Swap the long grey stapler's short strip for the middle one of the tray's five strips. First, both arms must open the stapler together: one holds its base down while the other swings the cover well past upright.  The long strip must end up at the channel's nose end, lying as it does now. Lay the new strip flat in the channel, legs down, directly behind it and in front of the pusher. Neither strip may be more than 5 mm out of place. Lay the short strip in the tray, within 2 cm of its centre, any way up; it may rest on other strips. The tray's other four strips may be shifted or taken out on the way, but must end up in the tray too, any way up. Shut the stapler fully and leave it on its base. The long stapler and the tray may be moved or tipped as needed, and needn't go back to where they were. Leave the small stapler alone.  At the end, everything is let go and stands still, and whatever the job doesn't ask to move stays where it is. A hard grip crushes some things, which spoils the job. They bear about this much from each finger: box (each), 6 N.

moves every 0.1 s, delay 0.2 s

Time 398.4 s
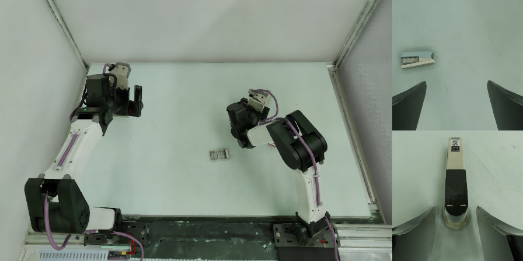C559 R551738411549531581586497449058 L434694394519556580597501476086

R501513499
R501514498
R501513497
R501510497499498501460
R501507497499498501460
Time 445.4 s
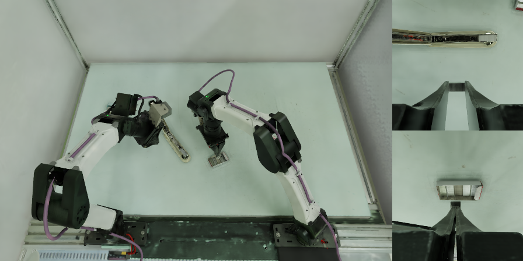C559 R508735364501600494591502542001 L456717370552578536559499419023

R500499500500500500506
R501500499500500500506
R501500500500500500506
R503483502503498503506
R505467504507497506506
R509464507512495511506
R513462510517493515506
R514467513521491519506
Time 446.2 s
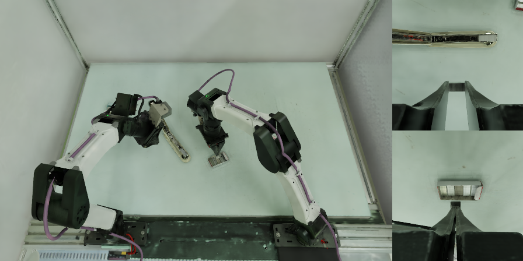C559 R509733363500600495590502543001 L456717370552578536559499419023

R511474521524490521506
R509482526526490523506
R506485528527489523506
R505484529529488525506
R503480532531487526506
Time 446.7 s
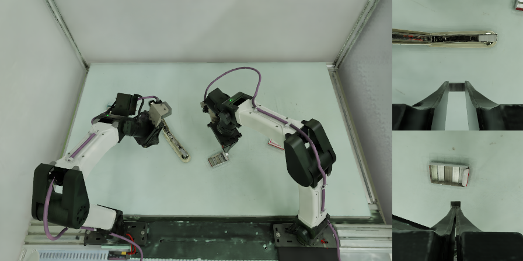C559 R517727363482597513585509551001 L456717370552578536559499419023

R504477533533487528506 L526502496501503499500
R504474534535486529506 L552504492501505499500
R504472535538485530506 L574507489501507498500
R504469535540484531506 L582510487501507498500
R505465536544482534506 L578510491501503498500
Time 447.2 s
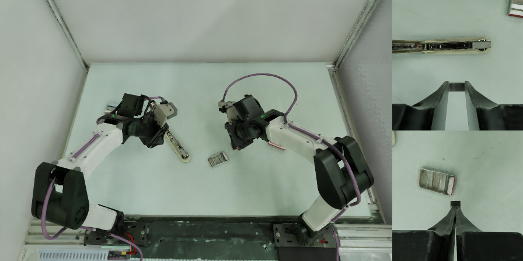C559 R525726367455583534576516562001 L468717367555577533553499415023

R507461536547481535506 L577506496502501497500
R509456535550480537506 L580500499504501496500
R509451533553479537506 L583498500505502495500
R501452525545482528506 L569506501505501496500
R497460515536485519506 L554515501504500496500
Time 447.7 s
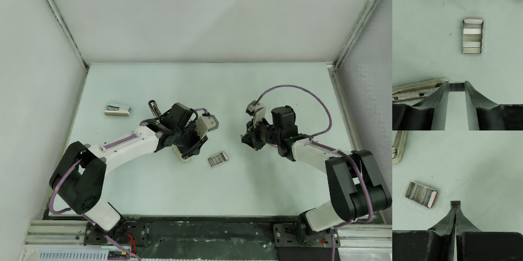C559 R532724377427545551563518575001 L499723361558577526543497410023

R496466506527489512506 L530524503503498497500
R494468502520492507506 L516528504503498498500
R496475500515495504506 L509518505504498497500
R499484499510497502506 L504512502503499498500
R500488499508498502506 L501507499
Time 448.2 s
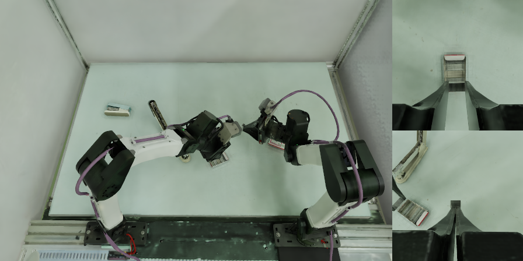C559 R532717381416520551553507585001 L512731362560575527542498409023

R501490499506499501506 L501505498
R501491500505499501506 L500506497
R500493501504500501506 L499507496
R501494501503500500506 L498506496
R501496501502501500506 L499504497
